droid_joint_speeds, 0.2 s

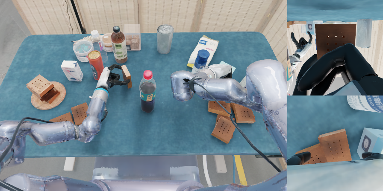R joints 69 -107 35 -60 16 91 -86, 463 -287 70, -6 -11 -99, 85 -52 1, 92, tips -15 76 133, -22 156 138, -27 79 86, -39 82 70, -56 79 65. L joints -38 -118 -33 -67 51 56 -12, 503 101 84, 43 -89 -12, 90 43 1, 65, tips 11 88 124, 28 143 140, 30 80 88, 41 82 68, 57 79 64. Camera -3 -5 712, 54 3 -84, 3 -100 -2

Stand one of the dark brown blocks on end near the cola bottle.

[0.01, -0.35, -0.08, 0.58, -0.10, -0.33, 0.09, 0.11, 0.000, 0.000, 0.000, 0.000, 0.000, 0.000, 0.000, 0.000, 0.000, 0.000, 0.000, 0.000, 0.000, 0.000, 0.000, -0.02, -0.15, 0.06, 0.26, 0.18, 0.04, -0.16, 0.80, 0.000, 0.000, 0.000, 0.000, 0.000, 0.000, 0.000, 0.000, 0.000, 0.000, 0.000, 0.000, 0.000, 0.000, 0.000]
